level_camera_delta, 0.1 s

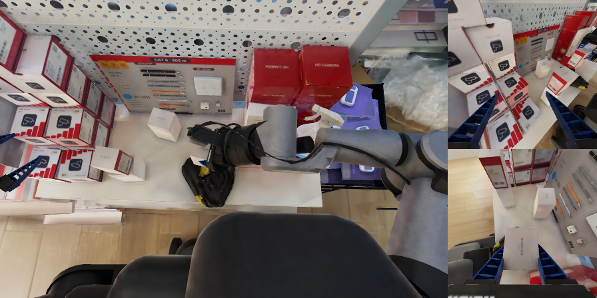R -55 650 177, -60 79 13, 22 0 98, 50. L -507 568 164, 55 42 73, 80 0 -60, 98. Camera 838, 0 96 28, 100 0 0

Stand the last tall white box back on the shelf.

R472488523500498501484 L500500500500500500501
